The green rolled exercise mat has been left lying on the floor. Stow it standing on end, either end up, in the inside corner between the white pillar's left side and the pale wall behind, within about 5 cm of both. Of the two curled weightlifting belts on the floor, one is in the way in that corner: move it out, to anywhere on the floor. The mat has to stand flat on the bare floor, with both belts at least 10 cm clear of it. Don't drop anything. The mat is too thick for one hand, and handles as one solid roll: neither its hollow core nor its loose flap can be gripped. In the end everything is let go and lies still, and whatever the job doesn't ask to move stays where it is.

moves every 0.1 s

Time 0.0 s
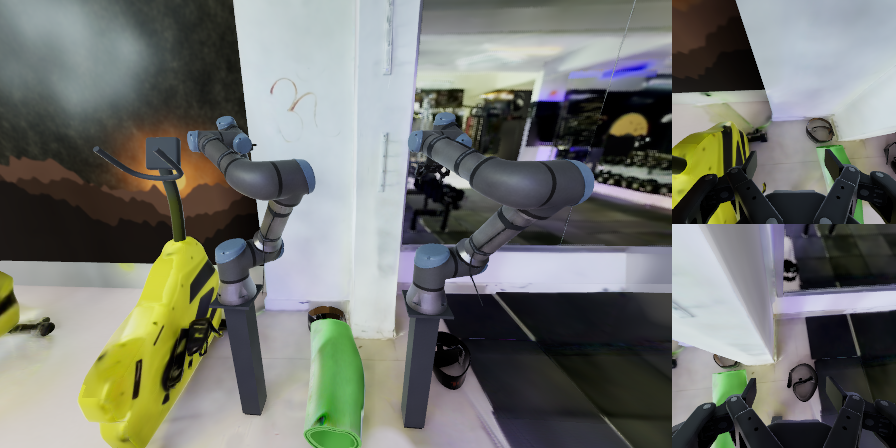C520 R613560552506589546599499489088 L390559571504587549600500492087

R494511499499497500500 L504511504498499498472
R488522497498494500500 L507521507496498497472
R479539495497489500500 L513538513493495494472
R471551493497485499500 L518551518490494493490
R463567490496480499500 L523567523488491492479
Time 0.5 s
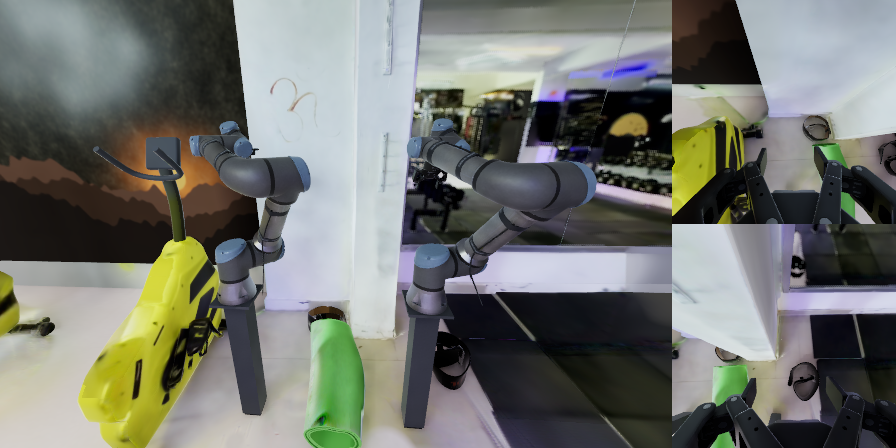C520 R608568551503590544600498497088 L392566573506589545600495496062

R456579488495477499500 L528578527486489491495
R450590487494474499500 L533589530484486491500
R446598485494472500500 L536597532482484492500
R444602485493471500500 L539602532482482493500
R442604485492471500500 L541606532481481494500
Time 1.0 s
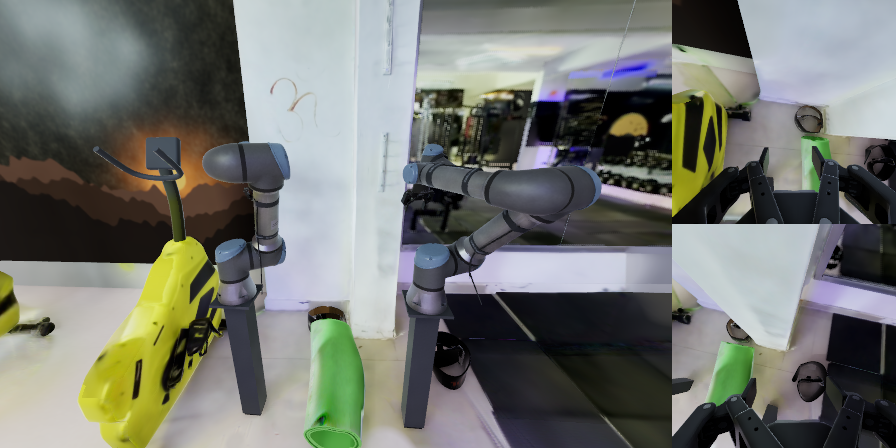C520 R593595548492592538597498524088 L402593582509595531598487512059

R441605486491471499500 L543608532482480496500
R441606487490472498500 L544609531482480497500
R441604487489472498500 L545610530483479499500
R442603487489473498500 L545610530483479500500
R443601486489474497500 L545611529484479501500
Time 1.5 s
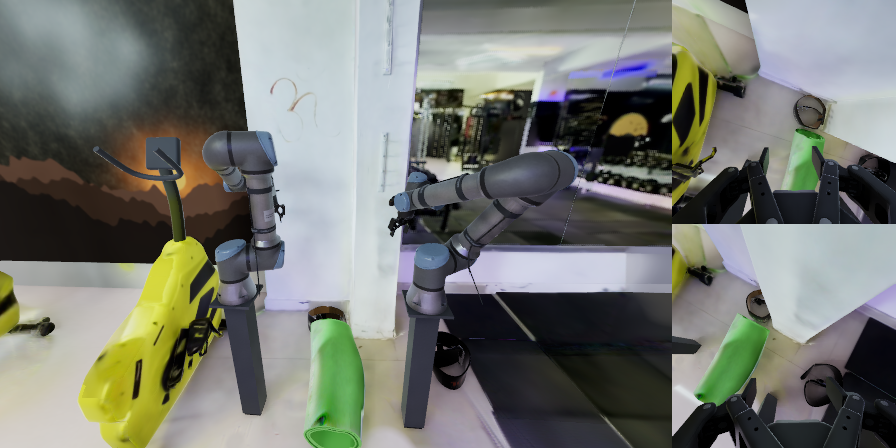C520 R575626544484596525586501551088 L414625592507599514593488535059

R444599485488475497500 L545611528485478502500
R446596483489476497500 L545611528487478502500
R447594482489476497500 L545611527488478503500
R449592481489477496500 L545612526489478504500
R450591480490477496500 L544612525489478504500
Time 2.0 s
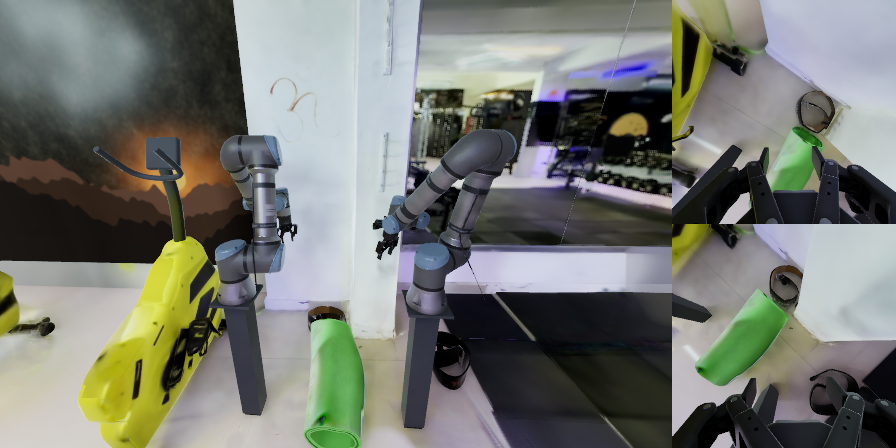C520 R559655540483598509570506571088 L428658601503600501583497556059

R451590479491477496500 L544612524490478504500
R451590478491478497500 L544612524491477504500
R452590477492478498500 L544612523492477504500
R453590476493479499500 L545613523493477505500
R454591476495479500500 L544613523495477505500
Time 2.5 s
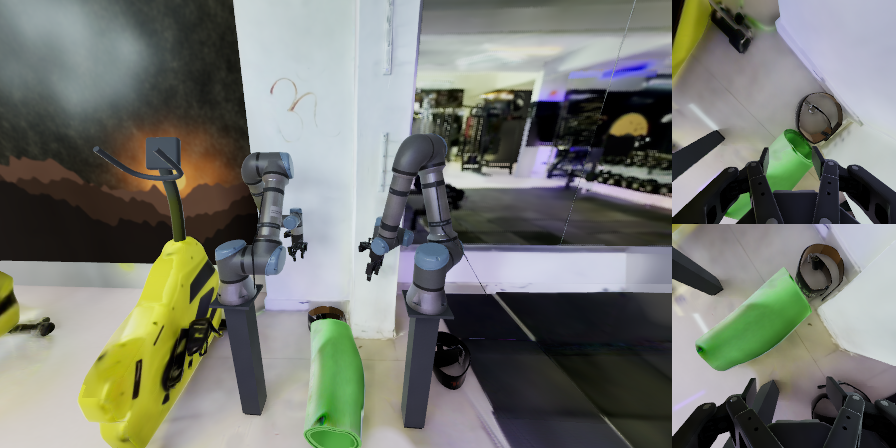C520 R544682534486599496553511584088 L441692608500600492567506574059

R456592475496480501500 L544613523496476505500
R459594474496480503500 L544613523497476504500
R462595474497481505500 L544613522497476504500
R467595473497482507500 L544614522498476503500
R471595472497482509500 L544614522499476503500
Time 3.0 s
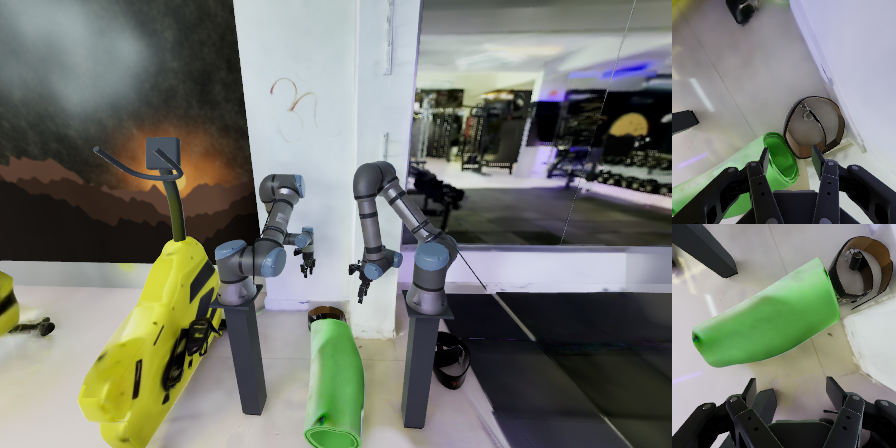C520 R532710527484598489534516593088 L454725615498599488546511588059

R476595471498483512500 L544614522500476503500
R480594471499484514500 L543613523501475503500
R485590471500485516500 L542610524502476502500
R489586471500486517500 L540607525503476502500
R494578473501488518500 L537598525504478501500
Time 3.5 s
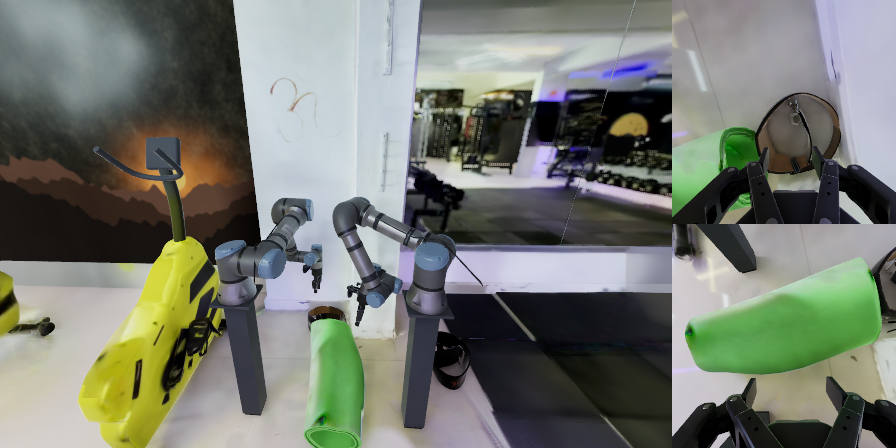C520 R525738518472595485516520597088 L467759623498599489522511597059

R497571474502489518500 L534591525504479501500
R500561477503491517500 L530579523504482500500
R503553480503492515500 L526570522504484500500
R504543483503493513500 L521557518504486500500
R504536485503495511500 L517548516503488500500
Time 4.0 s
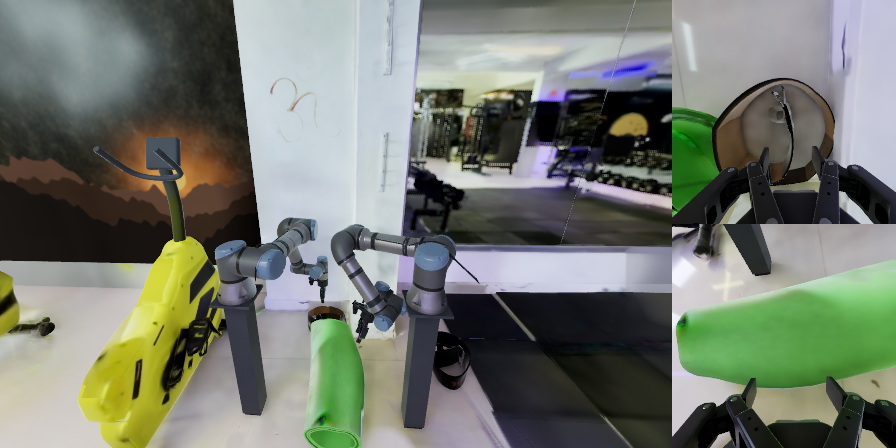C520 R525756512458589483503519598088 L475782630500600493503507600059

R503525490502496508500 L512533511503492500500
R502516493501498505500 L508521507502495500500
R501508497501499503500 L504512503
R501504499 L502506501
L501504500
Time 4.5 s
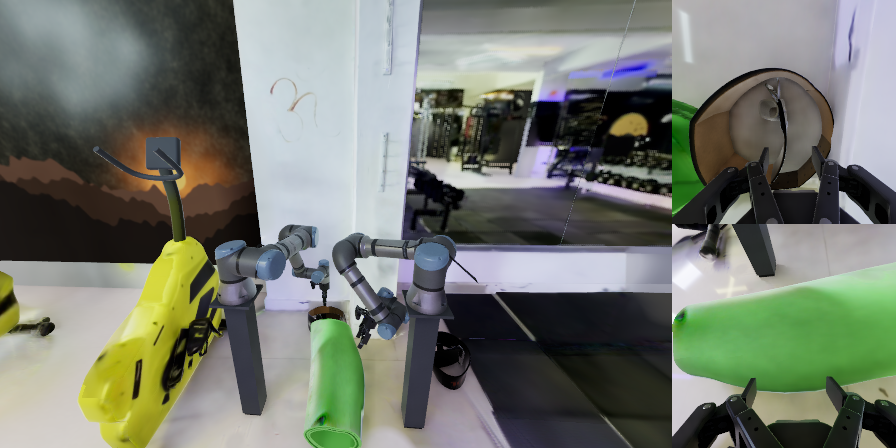C520 R526761510454587484499518598088 L478788632500600495498505600059

L501502500
hold
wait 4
L501508498
L502517496
L503529493
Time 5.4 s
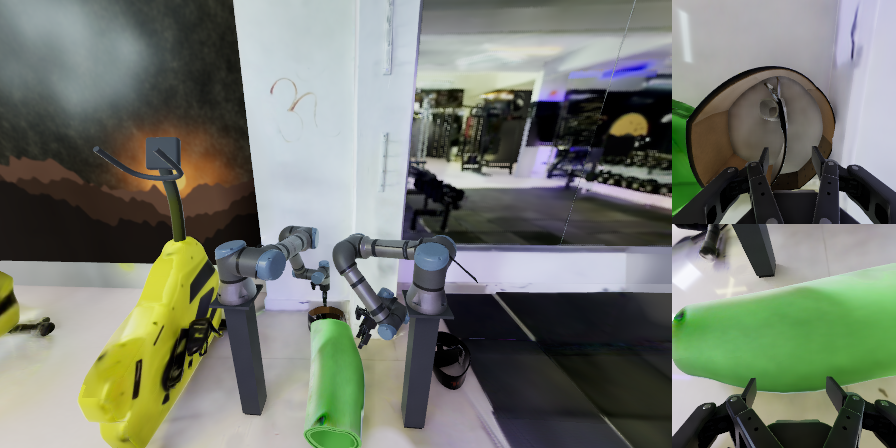C520 R526761510453587484499518598088 L478790632500600495498505600059

L504538490
L505545489
L505549489
L504549491
L502548493
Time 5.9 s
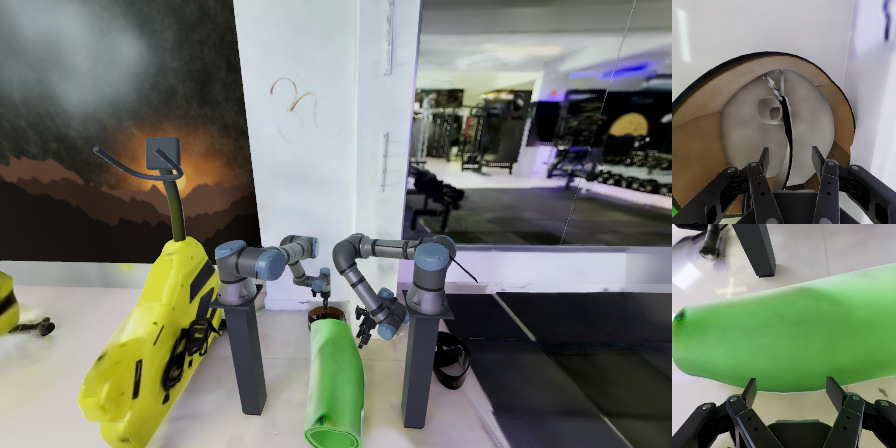C520 R526761510453587484499518598088 L479803629500600495498505600059

L501543495
L500538496
L500531497
L500526498
L500518498499500499460
